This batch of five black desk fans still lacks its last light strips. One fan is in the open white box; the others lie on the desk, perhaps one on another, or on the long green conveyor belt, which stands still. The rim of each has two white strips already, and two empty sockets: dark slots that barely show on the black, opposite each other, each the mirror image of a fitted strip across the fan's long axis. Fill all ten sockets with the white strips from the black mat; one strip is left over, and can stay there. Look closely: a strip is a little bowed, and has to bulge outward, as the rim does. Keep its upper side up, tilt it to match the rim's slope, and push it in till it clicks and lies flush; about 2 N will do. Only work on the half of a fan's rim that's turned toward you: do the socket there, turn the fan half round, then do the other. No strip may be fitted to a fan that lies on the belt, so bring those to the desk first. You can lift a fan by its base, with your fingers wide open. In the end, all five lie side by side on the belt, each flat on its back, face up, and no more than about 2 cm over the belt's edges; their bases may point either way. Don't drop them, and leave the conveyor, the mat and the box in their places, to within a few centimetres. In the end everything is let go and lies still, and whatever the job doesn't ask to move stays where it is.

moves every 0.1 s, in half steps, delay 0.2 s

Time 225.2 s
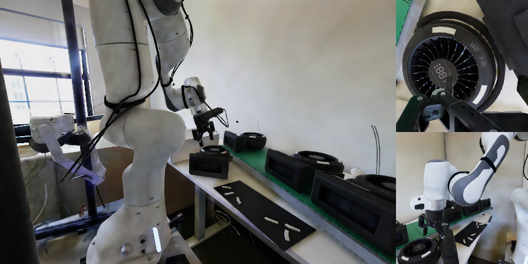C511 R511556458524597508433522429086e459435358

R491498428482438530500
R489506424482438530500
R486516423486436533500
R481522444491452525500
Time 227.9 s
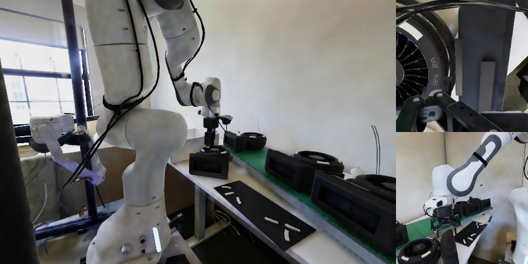C511 R512562441499600500472500404085e463435353

R505554509
R506552511
R508544511
R508536511
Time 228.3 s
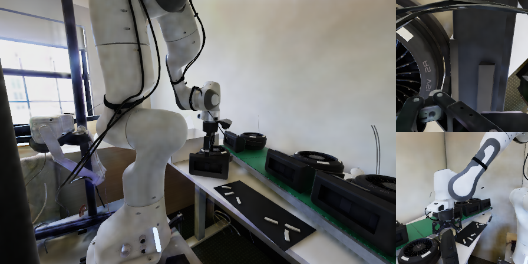C511 R511568441499600500471500404085e464435356

R508530511
R507528510
R506524511
R506522511
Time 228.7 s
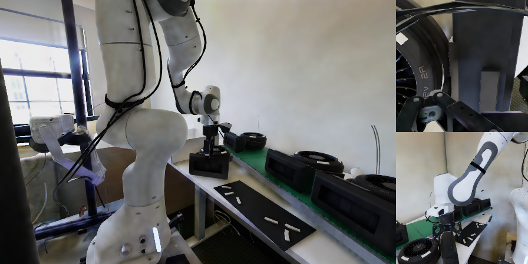C511 R512571441499600500471499404085e465436359

R506518511
R507514510
R507512510
R507512510
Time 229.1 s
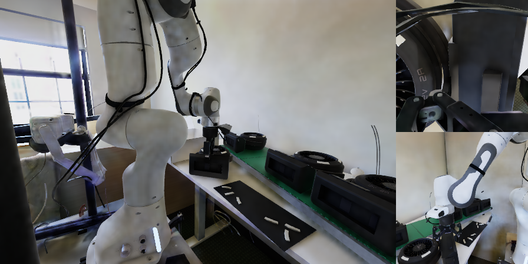C511 R511573441499600500471499404085e465436360

R505510509
R503508505
R502504504
hold
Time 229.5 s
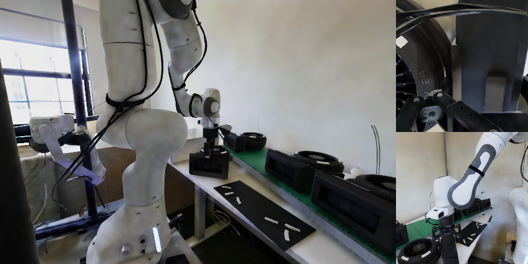C511 R512574442500600501472500404085e466436362

hold
R501496502
R501496502
R501496502
R501496502
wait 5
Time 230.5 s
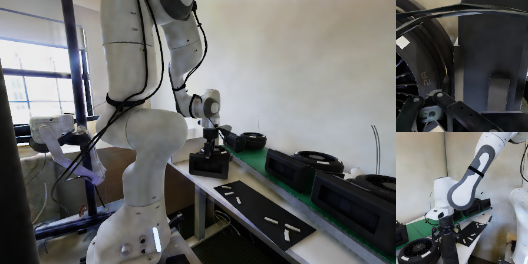C511 R512574442500600501472501404085e466436362

R499500498497500499479
R499500498497500499479
R499500498497500499483
R501500502499500498487
R501500502499500498487
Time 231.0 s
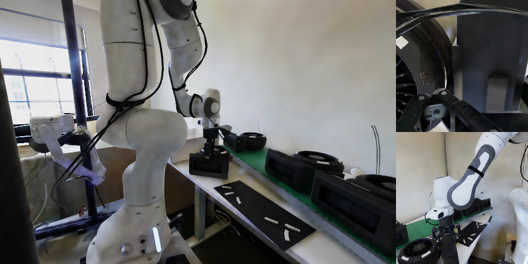C511 R512574442500600500472500404078e466436362

R501500502499500498487
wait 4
R504488507502500499490
R504474512505502497490
R503458514508504498490
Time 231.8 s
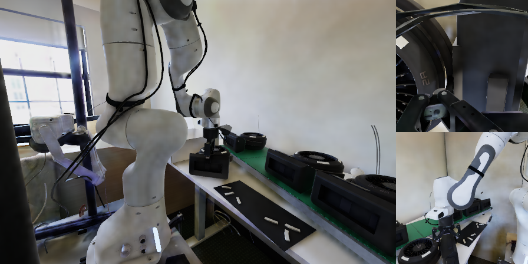C511 R512574442500600500472500404078e466436362

R504440516508508498490
R493434508508520498490
R479434500506532499490
R461446496506556499490
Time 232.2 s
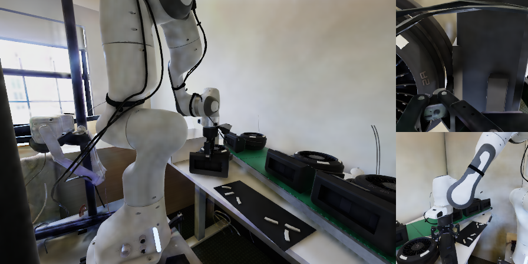C511 R512571444501600501469501405078e465436361

R448456492506572499490
R440468494506590499490
R439476496505602502490
R445478507505612502490
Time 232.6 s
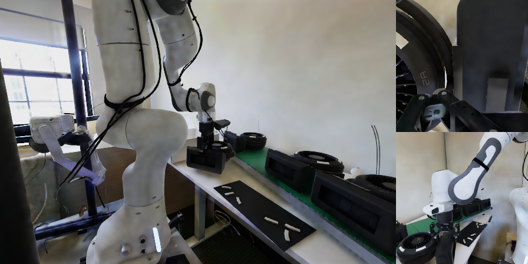C511 R505567445501600501440502420078e462435357

R452480517505616502490
R464480530506620503490
R476480540506620503490
R493478551506620503490
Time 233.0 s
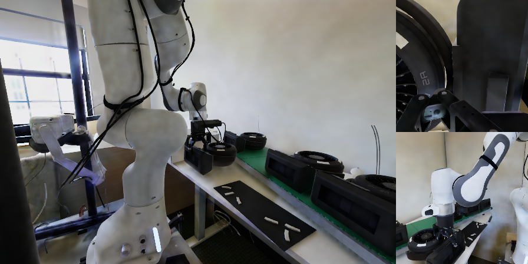C511 R496566448503600501407503465078e460435357

R506482562504620503490
R521484568505620504490
R531488570503620505490
R544490569501620506490
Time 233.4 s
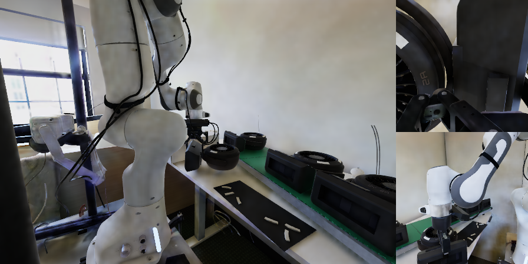C511 R493565456504600502403503525078e459436361

R554490567501622506490
R565490563500620504490
R573490556498620505490
R580490548497618504490
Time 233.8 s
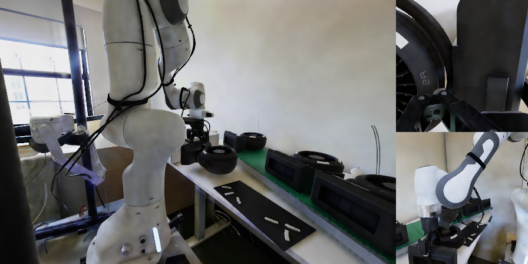C511 R499565466502600502436500577078e463437369

R585490541497618504490
R589490534497614504490
R589490527497608504490
R581490520497596504490
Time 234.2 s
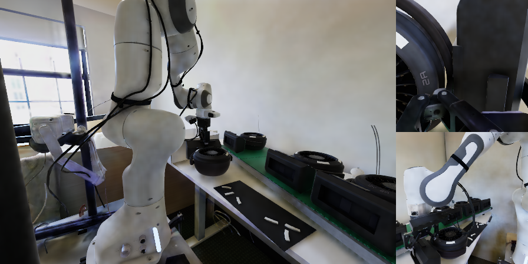C511 R509565473502600502491498600078e469439376

R575490517497586504490
R563490512496572502490
R556490511496562502490
R546494505496548502490
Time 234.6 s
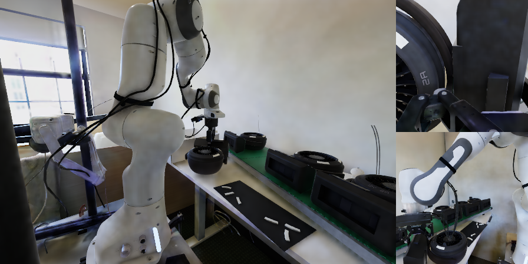C511 R519565477501600502536498593078e473441381

R538500503496538502490
R529508498496526502490
R522514495498518501490
R519518492498512501490
